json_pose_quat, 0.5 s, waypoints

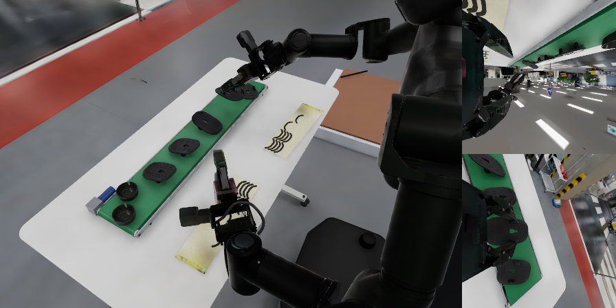R 603 -248 111, 67 -3 -74, -27 -94 -20, 60. L 453 108 136, 66 -75 0, 0 0 100, 96. Camera 113 645 799, 33 -62 -72, -88 -47 0
{"right": {"position": [0.603, -0.248, 0.111], "rotation": [0.046, -0.919, 0.163, -0.355], "gripper": 0.060}, "left": {"position": [0.453, 0.108, 0.136], "rotation": [0.662, 0.661, 0.249, 0.249], "gripper": 0.096}}

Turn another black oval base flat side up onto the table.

{"right": {"position": [0.516, -0.077, 0.135], "rotation": [0.330, -0.858, 0.215, -0.330], "gripper": 0.048}, "left": {"position": [0.470, 0.065, 0.140], "rotation": [0.673, 0.672, 0.220, 0.217]}}
